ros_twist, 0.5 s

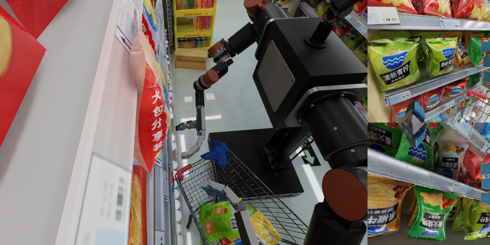R 462 16 -298, 99 0 -11, -4 -94 -33, 138, tips -101 -36 149, -161 -197 130, -134 -217 126, -104 -234 124. L 389 483 -137, 92 1 -38, 15 -93 33, 144, tips -104 36 147, -157 205 127, -127 222 126, -94 234 127. Camera 484 542 583, -5 -56 -83, -100 9 0

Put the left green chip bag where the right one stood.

right_twist: {linear: {x: 0.020, y: 0.051, z: 0.220}, angular: {x: -0.01, y: -0.01, z: -0.09}}
right_gripper: {position: 0.140}
right_thumb: {thumb_x: 0.000, thumb_y: 0.000, thumb_z: 0.000}
right_index: {index_x: -0.002, index_y: -0.002, index_z: -0.001}
right_middle: {middle_x: -0.001, middle_y: -0.002, middle_z: -0.001}
right_ring: {ring_x: 0.000, ring_y: 0.000, ring_z: 0.000}
left_twist: {linear: {x: 0.000, y: 0.000, z: 0.000}, angular: {x: 0.00, y: 0.00, z: 0.00}}
left_gripper: {position: 0.144}
left_thumb: {thumb_x: 0.000, thumb_y: 0.000, thumb_z: 0.000}
left_index: {index_x: 0.000, index_y: 0.000, index_z: 0.000}
left_middle: {middle_x: 0.000, middle_y: 0.000, middle_z: 0.000}
left_ring: {ring_x: 0.000, ring_y: 0.000, ring_z: 0.000}
